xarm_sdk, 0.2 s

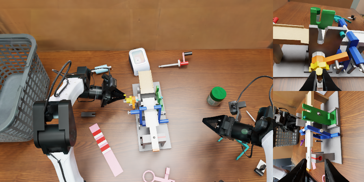R 249 -220 200, 47 75 -46, 3 -54 -84, 26. L 397 100 134, 2 -94 -34, -99 -8 15, 8. Camera 20 36 866, 48 0 -88, -2 -100 -1
right.set_servo_cartesian([249.4, -219.7, 200.0, -118.7, -15.8, -23.7])
right.set_gripper_position(229)
left.set_servo_cartesian([397.4, 99.6, 134.3, 156.1, -68.0, -63.1])
left.set_gripper_position(72)

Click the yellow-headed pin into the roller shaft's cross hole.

right.set_servo_cartesian([249.6, -219.7, 199.9, -118.6, -15.8, -23.7])
right.set_gripper_position(232)
left.set_servo_cartesian([397.5, 99.6, 136.6, 158.8, -67.9, -65.5])
left.set_gripper_position(0)
